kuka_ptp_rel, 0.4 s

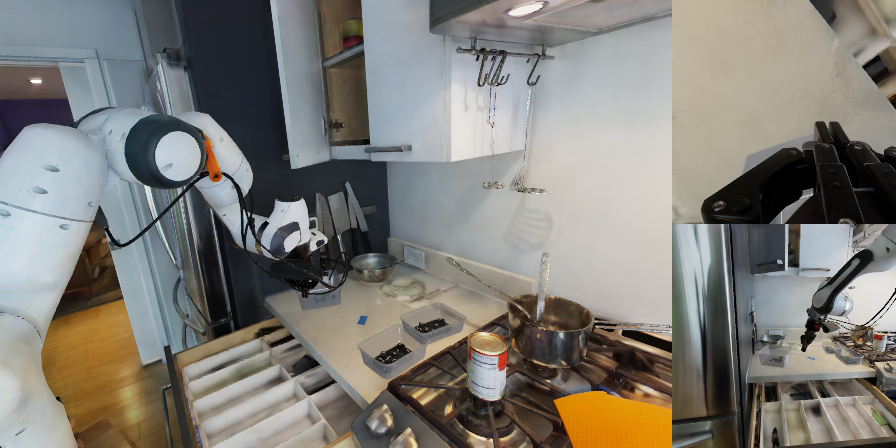R joints -14 29 24 -113 -2 157 -21, 671 122 118, 24 20 -95, -46 89 7, 6. Camera 6 -579 580, 75 62 -25, 62 -78 -9

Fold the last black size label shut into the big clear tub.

PTP_REL {A1 10.98, A2 14.83, A3 -6.15, A4 23.67, A5 -1.04, A6 -3.75, A7 12.33}
GRIP(0.4)
